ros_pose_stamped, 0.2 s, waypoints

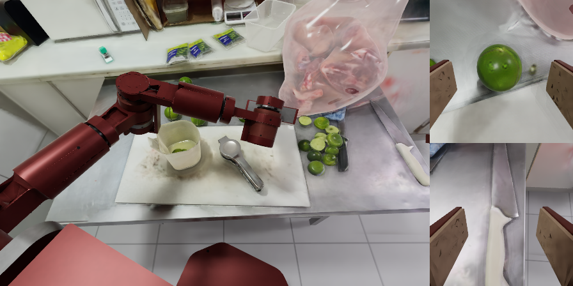R 680 -341 119, 56 30 -77, 48 -88 0, 49. L 651 96 50, 58 5 -82, 9 -100 1, 62. Base. Head 25 58. Camera 173 34 611, 46 30 -84, 42 -90 -9
right_pose: {position: {x: 0.6795, y: -0.3413, z: 0.1190}, orientation: {x: -0.912, y: -0.231, z: -0.329, w: 0.081}}
right_gripper: {position: 0.0488}
left_pose: {position: {x: 0.6513, y: 0.0963, z: 0.0504}, orientation: {x: -0.952, y: -0.043, z: -0.303, w: 0.010}}
left_gripper: {position: 0.0624}
base: {forward: 0.0000, left: 0.0000, turn_left: 0.000}
head: {pan: 0.442, tilt: 1.012}

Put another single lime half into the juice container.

right_pose: {position: {x: 0.6795, y: -0.3412, z: 0.1190}, orientation: {x: -0.912, y: -0.232, z: -0.329, w: 0.081}}
right_gripper: {position: 0.0478}
left_pose: {position: {x: 0.6658, y: 0.1002, z: 0.0281}, orientation: {x: -0.952, y: -0.043, z: -0.303, w: 0.011}}
left_gripper: {position: 0.0630}
head: {pan: 0.440, tilt: 1.011}
